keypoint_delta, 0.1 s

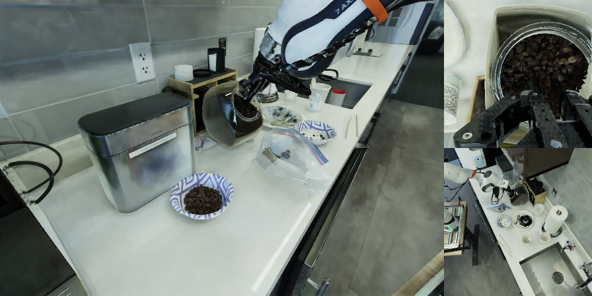R 79 246 659, -32 86 40, -76 1 -65, 19. Camera 412, 0 55 83, 100 0 0

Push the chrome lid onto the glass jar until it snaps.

R539462520517514478520518463
